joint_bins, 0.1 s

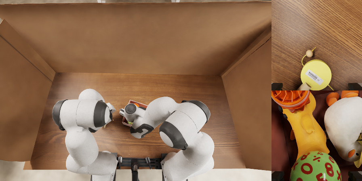R joints 17 18 24 -149 -28 165 141, 294 59 98, 0 0 -100, -48 -88 0, 78. L joints -3 20 1 -160 -38 174 47, 320 279 49, -9 -6 -99, 57 -82 0, 78. Camera 25 13 1223, 42 2 -91, 2 -100 -1

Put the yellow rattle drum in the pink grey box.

120 119 138 125 141 122 118 255 133 132 123 129 126 131 131 254
